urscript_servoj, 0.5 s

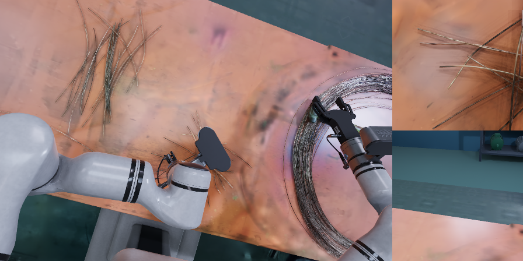R joints 20 117 -51 -74 -135 -59 128, 516 -326 124, 77 21 -60, 27 -96 1, 62. L joints -67 -112 146 82 120 81 -223, 230 16 34, -1 -1 -100, -68 -73 1, 1. Camera 295 80 709, 7 -14 -99, 28 -95 15
servoj([0.3470, 2.0478, -0.8917, -1.2871, -2.3553, -1.0361, 2.2293]) # right
rq_move(0) # right
servoj([-1.1779, -1.9509, 2.5411, 1.4310, 2.0902, 1.4081, -3.9005]) # left
rq_move(250) # left

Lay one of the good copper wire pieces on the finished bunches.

servoj([-1.2221, -1.9012, 2.5255, 1.4845, 2.0380, 1.4364, -3.9351]) # left
rq_move(255) # left
